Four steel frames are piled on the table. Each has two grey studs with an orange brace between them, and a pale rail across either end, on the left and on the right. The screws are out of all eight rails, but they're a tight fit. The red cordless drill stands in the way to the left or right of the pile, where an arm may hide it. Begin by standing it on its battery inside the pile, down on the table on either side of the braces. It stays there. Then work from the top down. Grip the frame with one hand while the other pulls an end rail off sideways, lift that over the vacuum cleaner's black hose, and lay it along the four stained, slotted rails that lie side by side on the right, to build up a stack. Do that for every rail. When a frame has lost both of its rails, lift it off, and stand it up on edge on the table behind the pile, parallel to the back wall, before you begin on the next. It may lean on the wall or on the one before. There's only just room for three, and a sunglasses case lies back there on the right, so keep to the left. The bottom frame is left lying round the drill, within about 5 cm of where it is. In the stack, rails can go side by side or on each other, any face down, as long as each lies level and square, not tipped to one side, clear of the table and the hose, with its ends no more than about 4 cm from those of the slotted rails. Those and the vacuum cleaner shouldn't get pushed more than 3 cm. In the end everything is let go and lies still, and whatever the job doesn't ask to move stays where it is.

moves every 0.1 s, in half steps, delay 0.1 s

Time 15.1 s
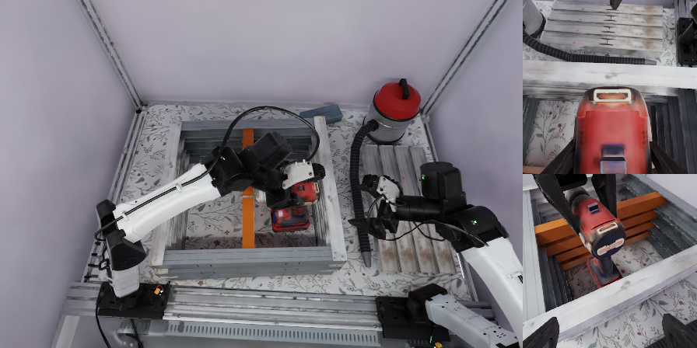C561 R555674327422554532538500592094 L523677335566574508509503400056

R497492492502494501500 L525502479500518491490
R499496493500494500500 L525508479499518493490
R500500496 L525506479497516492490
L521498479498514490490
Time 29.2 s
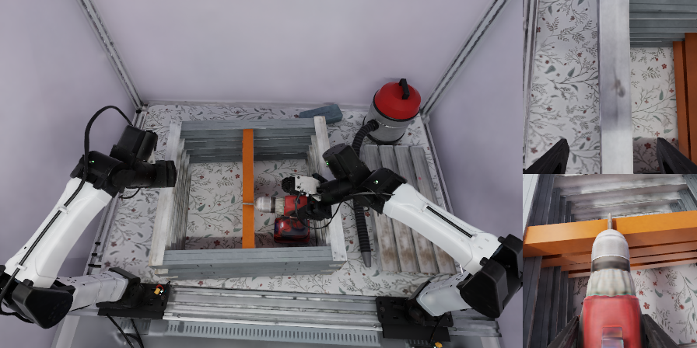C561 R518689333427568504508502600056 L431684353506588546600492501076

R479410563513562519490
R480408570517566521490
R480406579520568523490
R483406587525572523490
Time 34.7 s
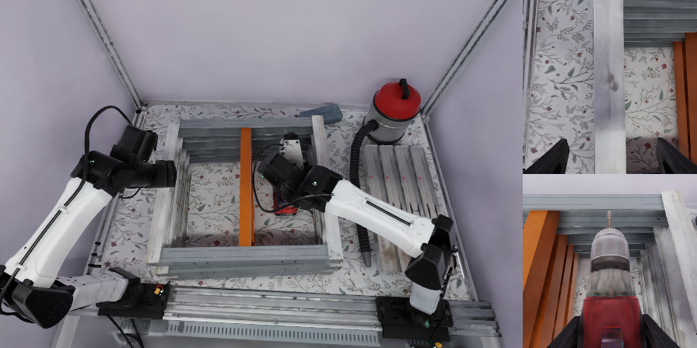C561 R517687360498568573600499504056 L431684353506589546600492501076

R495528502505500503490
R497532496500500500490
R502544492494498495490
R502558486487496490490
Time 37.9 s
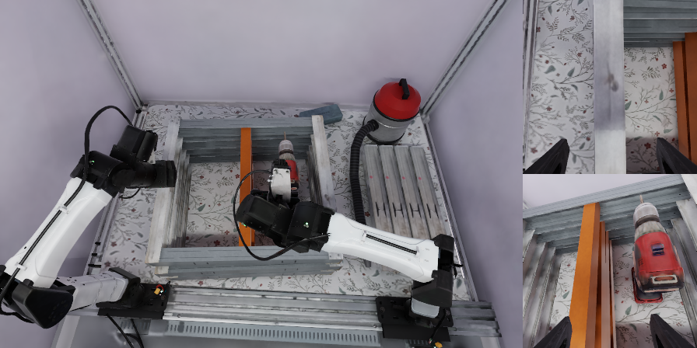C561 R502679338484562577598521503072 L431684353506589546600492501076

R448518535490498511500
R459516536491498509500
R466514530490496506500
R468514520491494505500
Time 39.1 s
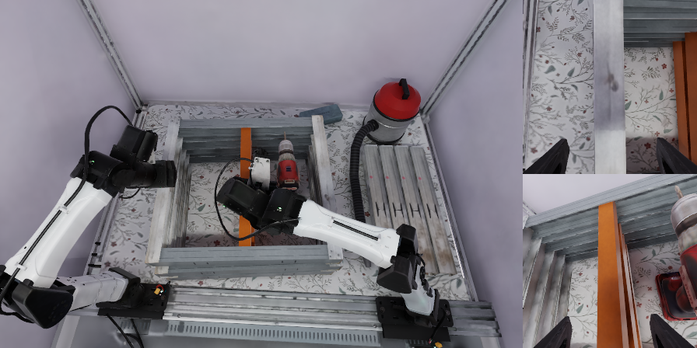C561 R490684349482562577596528500072 L431684353506589546600492501076

R491504500491492500500
R492500498491492500500
R492500498491492500500
R492500498494492499500
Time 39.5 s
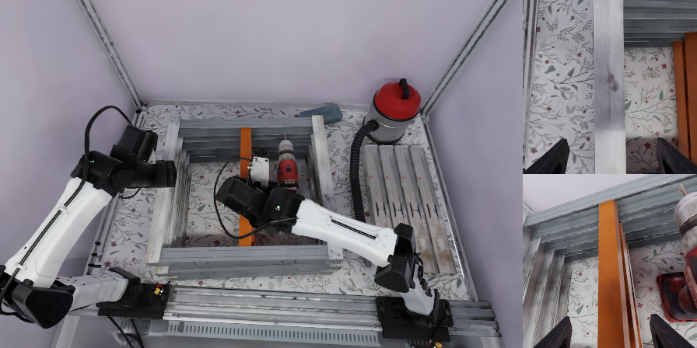C561 R489685349481562576596528500072 L431684353506589546600492501076

R496506498493494497500
R502512496494496495500
R502510496495496496500
R504506497
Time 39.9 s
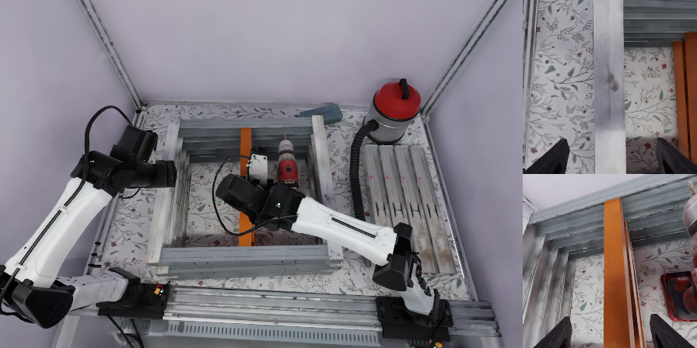C561 R488684349479564574596529502072 L431684353506589546600492501076

R503502499
R504502500
hold
hold
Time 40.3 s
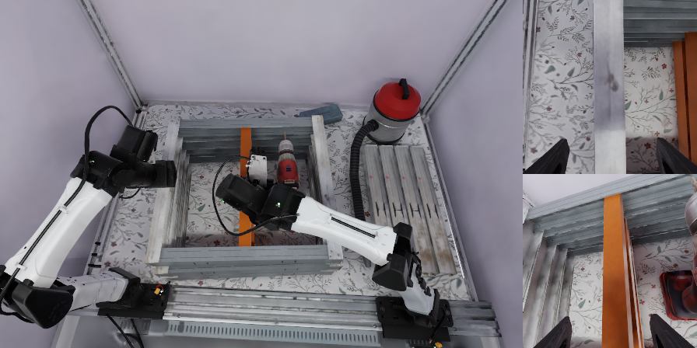C561 R488685349479565573596528503072 L431684353506589546600492501076

R502512501499502497500 L495508511497500501500
R500524500 L492514521
R496546503497502492500 L496538527489500504500
R492568503495502487500 L496554531484500506500
R487578505493502486500 L500566529481500509500
R487586505494502484500 L501572527478502509500
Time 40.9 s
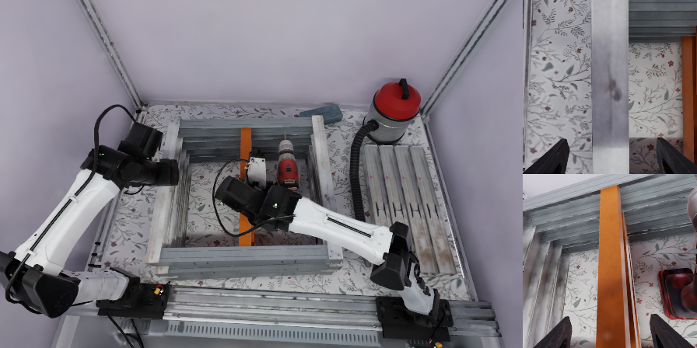C561 R488690349482567572597524503072 L431690355504592540600495502076

R489570504495502487500 L500560520481500509500
R490548502497502492500 L497548516484500506500
R493524501499500497460 L495524511492500503460
R500500500500500500500 L500500500500500500500
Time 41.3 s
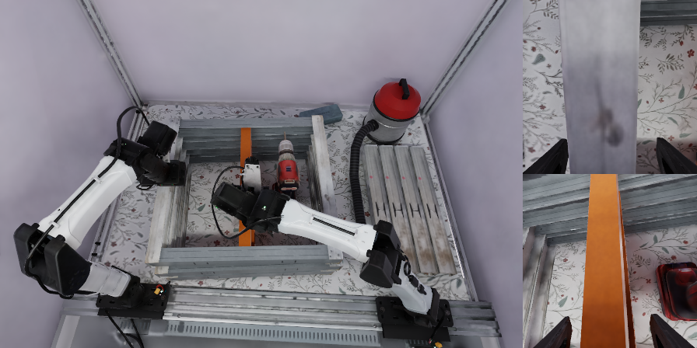C561 R487699350486570570598517502064 L432700358500596528600500502069

R500500500500500500515 L500500500500500500515
R506502501500504500537 L503498499501500498537
R506502501499506502525 L502498501501500498526
R504502500
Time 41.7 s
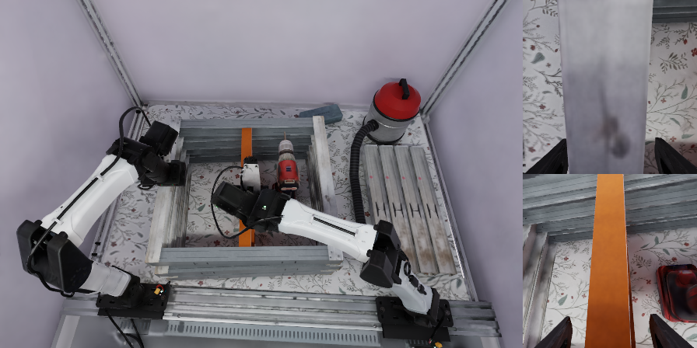C561 R487699350485570570599516505071 L432701358499596528600501502073

R504502500
R504500502
hold
hold
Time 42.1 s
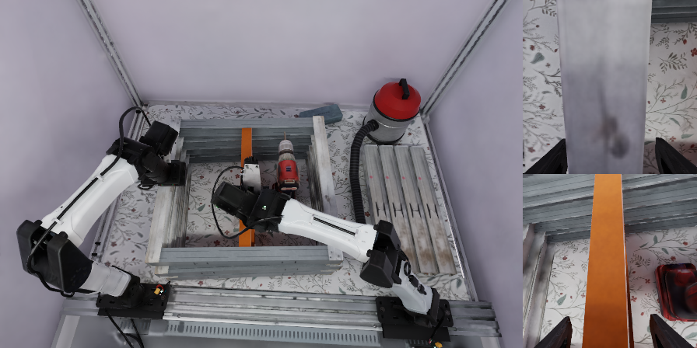C561 R487699349486570570599516504071 L432701358499596528600500502074

hold
hold
hold
hold
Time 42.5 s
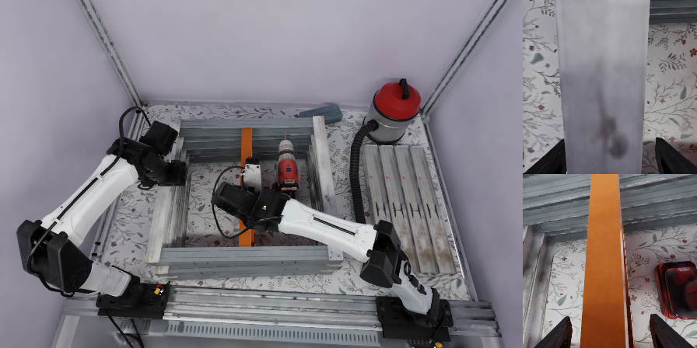C561 R488699349486571570599517502071 L432701358500596528600500502074

hold
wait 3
L495492497502502501500
L490486498
R502498501503500499460 L490486498504502502460
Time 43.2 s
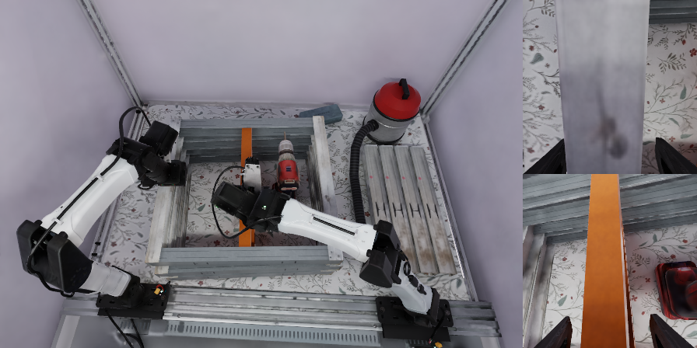C561 R488699350486570570598517502071 L432701358500596528600500502074

R502500501503500499460 L492486498504502500460
R500500500503500499460 L492486498504502500460
R503502499500502500475 L492488498503502499473
R503502499499502502476 L494488499503502499477
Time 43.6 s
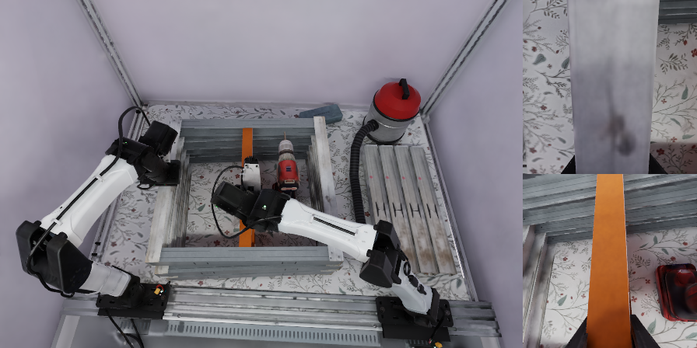C561 R487699350486570570599516504034 L432701358499596528600501501034

R502502501501502503477 L495488497503500499477
R503502499501502503477 L495488497503500499477
L472490494502498501490
L452492489501496503490
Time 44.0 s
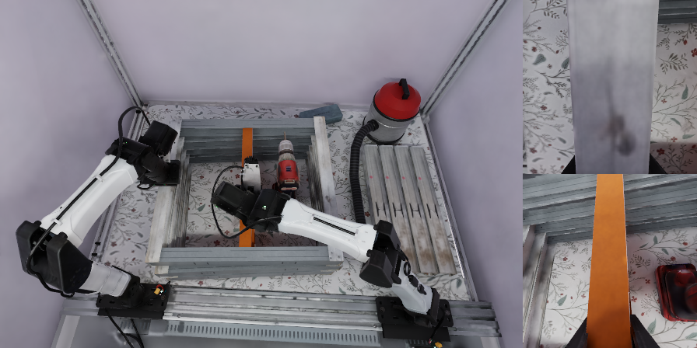C561 R487699350486570570599516504034 L432701358499596528600500501034

L434496485498494504490
R504504502 L415498484498492510490
R508504506 L422498492501492531490
R513504510500508500490 L428498499501494549490
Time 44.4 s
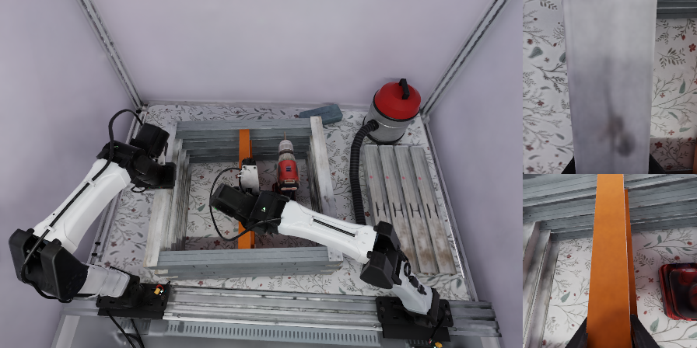C561 R486699348484570570598517506034 L429700355504596527600496502034

R517504510500510500490 L433496502501494564490
R517504510500510500490 L435496502502494580490
R518502513500510500490 L430494507502494556490
R518502513500510500490 L430494513501494527490
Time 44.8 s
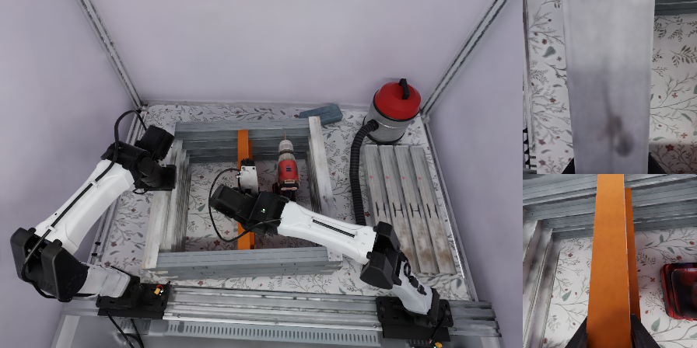C561 R485699348483570570598517507034 L428700355493596527600507502033

R518504513500510500490 L424498515500494500490
R518504513500510500490 L416498518501494485490
R517504510500510500490 L424498511501494512490
R517504510500510500490 L443496504501496540490
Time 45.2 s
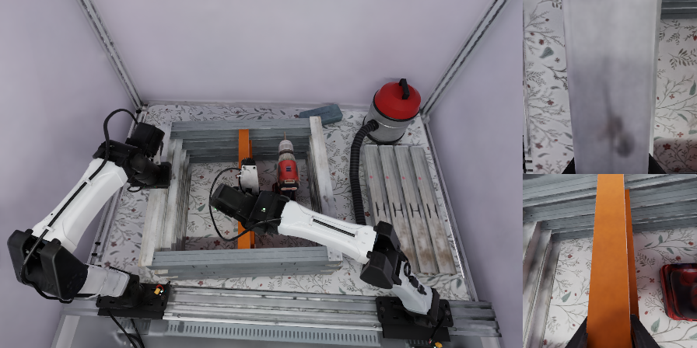C561 R486699348483570570598517506034 L424701356501596526600498505033

R515504509500508500490 L471494500502504561490
R514504509500508500490 L488494497499510572490
R512504508500508500490 L475500501498506547490
R512504508500508500490 L454504505494500522490
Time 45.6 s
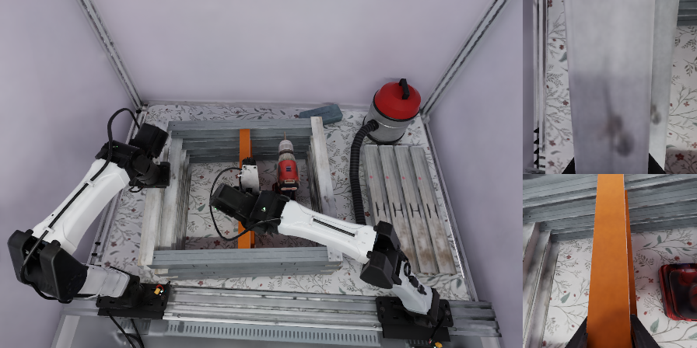C561 R486699349484570570598516506034 L423699357488595530599511505033

R510504507499506502490 L449504505493498506490
R510504507499506502490 L445504503493500501490
R505504504 L457500502494508499490
L468496498494514499490
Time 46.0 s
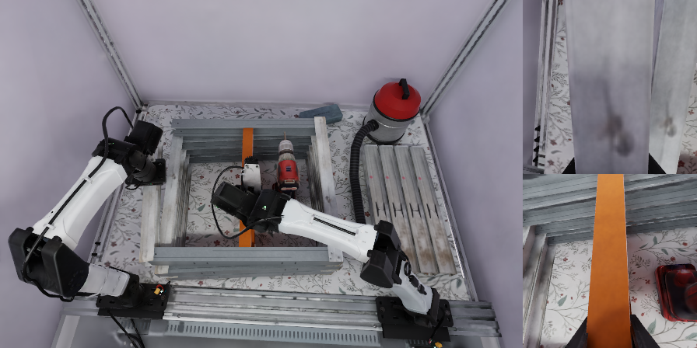C561 R488699350486570570599516503034 L419699359489595529599508513033

L470494497495518497490
R497504496 L472492498495522497490
R495504496 L475490497495524497490
R494504493 L480490495496526505490
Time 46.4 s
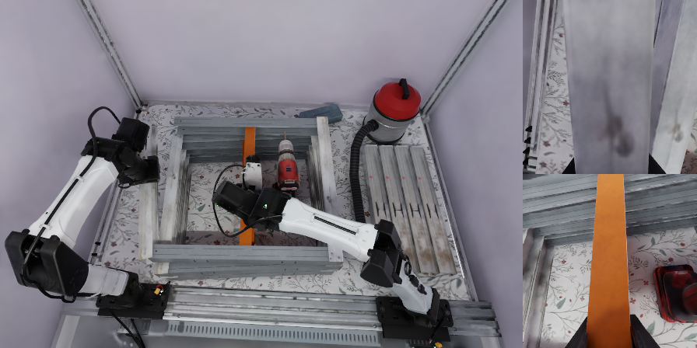C561 R488698351487570571599517502034 L416700360496596528598499518033

R494506493 L487490494496530509490
R493508492 L494490495498532510490
R494508493 L494490495498532510490
R493508492 L494490495499532511490
R494508493 L493490497499532513490
R493508492 L491490496499532513490
R493508492 L494490495499532513490
R494498493 L477496498497524505490
R493490492 L460502501498518499490
R493490492 L462502500498518499490
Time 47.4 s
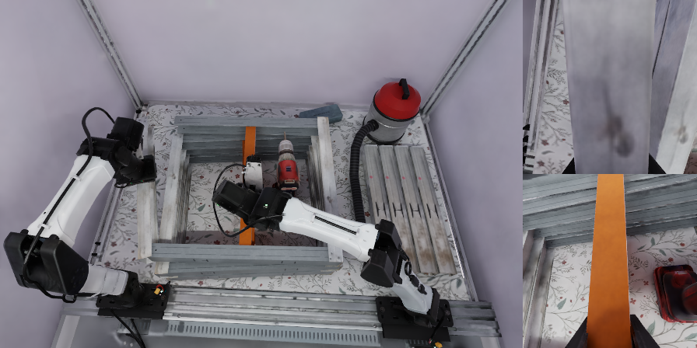C561 R489698351487570571598517501034 L414700360498596527598496521033

R493490492 L478502501498526519490
R494492490 L502496501498536537490
R494492490 L510494502498538552490
R493490492 L508494502495536566490
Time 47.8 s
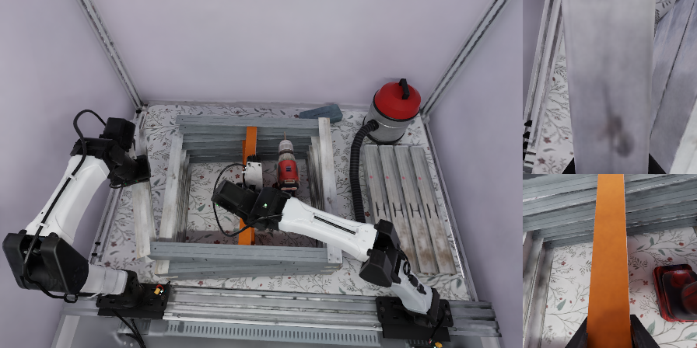C561 R489698351488570571599517500034 L411701360496596527597498523033

R492486494 L491496500496528542490
R493486497 L474500499494520517490
R493486497 L464506496493514492490
R490484498 L475506497493510472490
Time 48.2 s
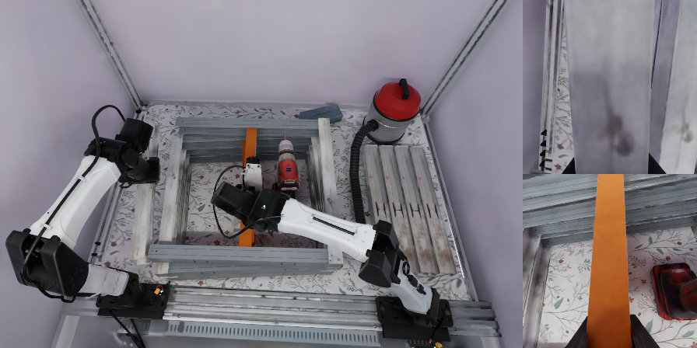C561 R489699350489570571599515501034 L414699360489595529599508510033

R490484498500496504490 L500506496496510489490
R490484498500496504490 L521504499498512514490
R490484498500496504490 L527506499496512536490
R490484498500496504490 L520508500497510549490
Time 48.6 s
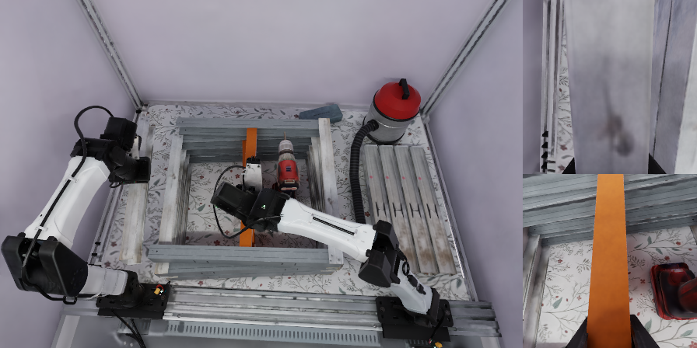C561 R489699350489570570599514501034 L412699359494596529600505506033

R489486499500496504490 L501508503497502525490
R489488499500496504490 L488508507496496498490
R489492499502496505490 L485506508497494474490
R489494499 L494506508499498460490
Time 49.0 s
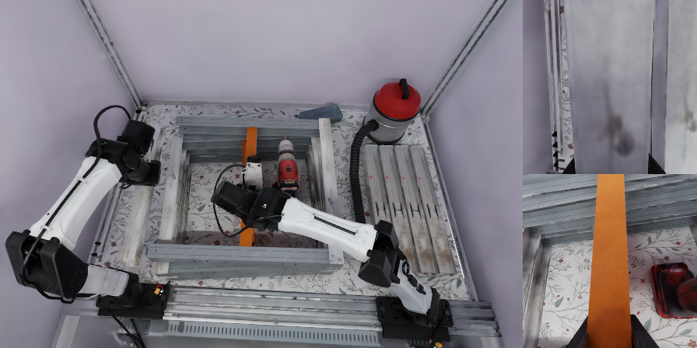C561 R489698350489571570599515501033 L414699358488595528599512501033

R491494500 L512504508501506483490
R491494500 L523502507502510510490
R491494500 L527502508501512536490
R493494501 L520502509501508549490
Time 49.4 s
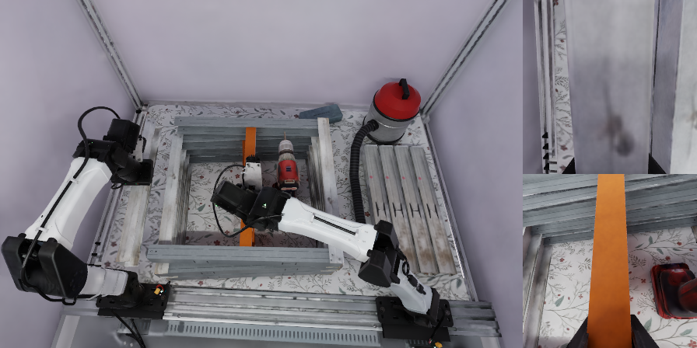C561 R489698350488571570599515502033 L414699358495596528600505500033

R496496500 L504504511499502526490
R496496500 L491504514499496497490
R496492500502502505490 L488494516500494476490
R496488500501504507490 L498486514502498463490
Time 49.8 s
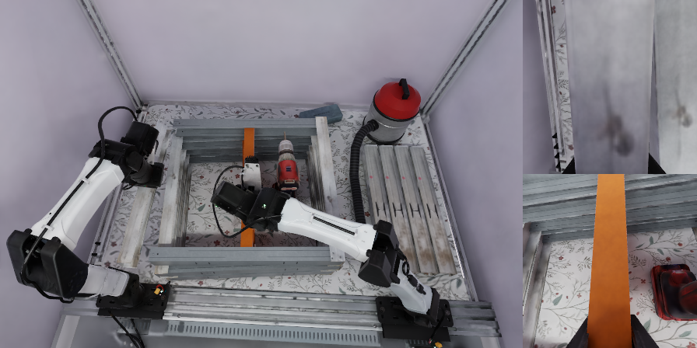C561 R489699350488571570599513504033 L416700358489596527599513495033

R495488502501504507490 L512482512503504466490
R496488503501504507490 L518482513506506474490
R496488503501504507490 L520484514507506486490
R495488502501504507490 L515488516506504492490
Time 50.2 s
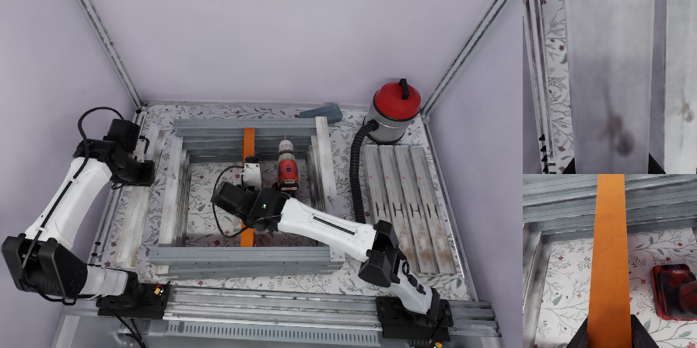C561 R489699350488571570599513504033 L415700357501597526600499497033

R496488500501504507490 L510490516506502496490
R496488500501504507490 L508490517505502498490
R496490503501504507490 L506490516
R498492504502504505490 L504490515
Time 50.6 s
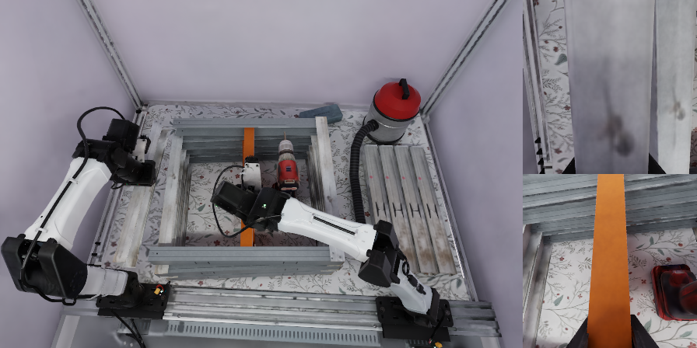C561 R488698350488571570599514503033 L416699358504596526600497495033

R499494502 L504494511
L504502506
L502506501
L502506501
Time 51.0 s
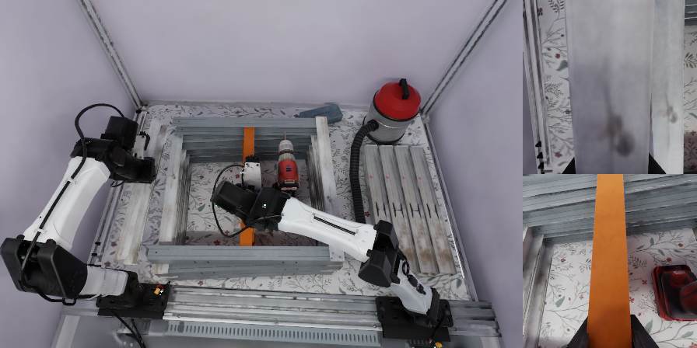C561 R488698350488570570599515503033 L416697359505596529600497495033

L502506501
L502506501
L500504500
hold
hold
